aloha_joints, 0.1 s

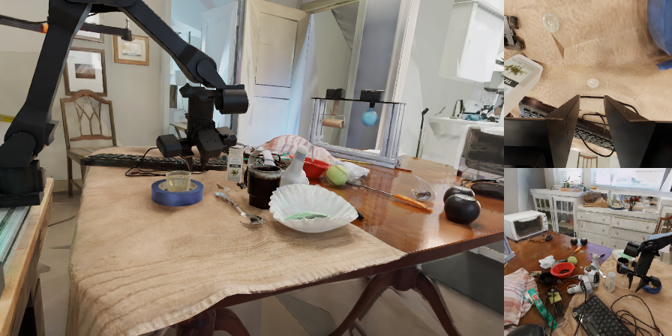R joints -2 108 71 -49 -22 81, 354 51 62, 9 37 -92, -98 -11 -14, 29. Camera 124 -673 241, 46 86 -23, 89 -46 8
[-0.042, 1.884, 1.247, -0.857, -0.383, 1.408, 0.33]

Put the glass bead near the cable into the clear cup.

[-0.046, 1.931, 1.226, -0.807, -0.398, 1.388, 0.35]
